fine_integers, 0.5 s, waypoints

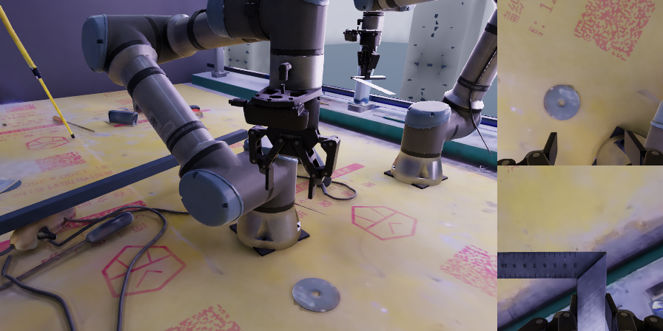R 365 -439 256, 1 0 -100, 91 -41 1, 29. L -177 383 212, 0 0 -100, 86 52 0, 70. Camera -581 729 477, 77 -51 -39, -55 -84 0
36489,-43927,25551,26397,16991,110,2949,-17691,38250,21188,-15439,-27352,-12,6989

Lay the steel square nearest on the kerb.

35332,-45321,25551,25613,18159,104,3,-18240,37415,20588,-16563,-26682,-7,8724
